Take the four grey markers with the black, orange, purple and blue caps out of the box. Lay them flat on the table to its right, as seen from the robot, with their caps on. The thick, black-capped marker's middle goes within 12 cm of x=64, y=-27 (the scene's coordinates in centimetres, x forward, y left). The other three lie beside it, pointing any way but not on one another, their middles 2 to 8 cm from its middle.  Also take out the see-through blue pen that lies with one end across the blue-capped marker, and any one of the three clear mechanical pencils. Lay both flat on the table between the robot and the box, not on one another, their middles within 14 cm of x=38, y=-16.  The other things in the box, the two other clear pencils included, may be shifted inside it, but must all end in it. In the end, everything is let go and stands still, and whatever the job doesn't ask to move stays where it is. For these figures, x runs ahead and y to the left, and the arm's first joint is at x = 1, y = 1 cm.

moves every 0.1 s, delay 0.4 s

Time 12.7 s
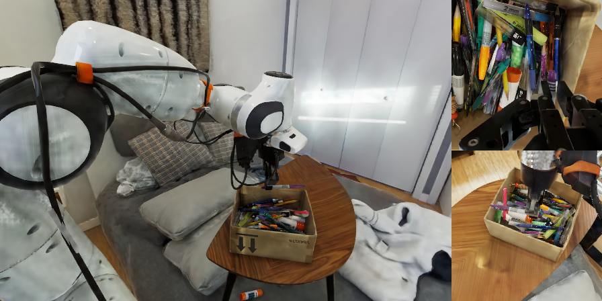C527 R531612402500599514499486599010e444522313

R514495496500495500491
R528491491499490499491
R540487487498485499491
R534489490498488500491
R537493490497487500491
R539498490497485500491
R545500488496483500491
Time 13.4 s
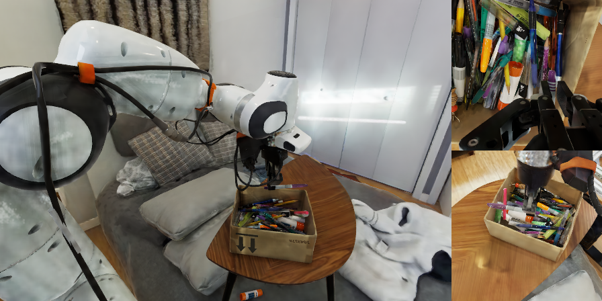C527 R535611401500599514494486599010e446522314

R538500490497487500491
R540503489497486500491
R541506489497485500491
R545508487497483500491
